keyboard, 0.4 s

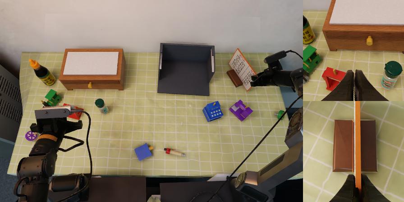R 435 756 442, -21 84 51, 93 0 38, 4. L -295 614 233, -10 55 83, 99 6 8, 0. Camera 861, -1 91 40, 100 1 0

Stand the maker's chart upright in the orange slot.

R> f1 z20
